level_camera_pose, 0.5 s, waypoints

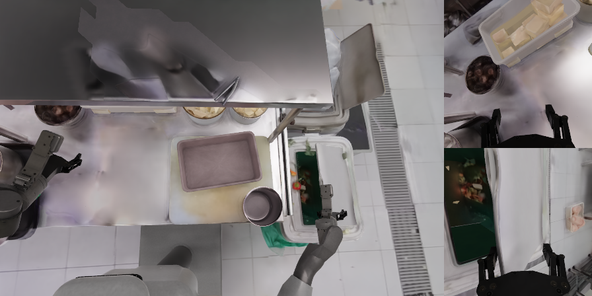R 512 1110 10, 50 83 26, 86 -52 2, 72. L -408 756 174, 2 73 68, 90 29 -34, 71. Camera 1054, 5 97 24, 100 -5 0
R628777252550583526586448502072 L398689293502573568590529466071

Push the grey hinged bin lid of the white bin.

R622793253552583520585447502072 L398689293502573568590529466072
